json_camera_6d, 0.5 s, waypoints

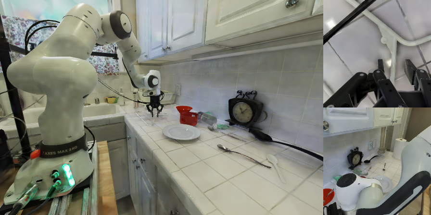R -52 64 1042, 0 97 23, 100 1 -4, 33. Camera 319, 1 -97 -23
{"arm": {"position": [-0.052, 0.064, 1.042], "rotation": [0.041, -0.231, 0.972, 0.999, 0.011, -0.040], "gripper": 0.033}}

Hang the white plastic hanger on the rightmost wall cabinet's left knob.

{"arm": {"position": [-0.052, 0.064, 1.042], "rotation": [0.042, -0.231, 0.972, 0.999, 0.012, -0.040], "gripper": 0.000}}
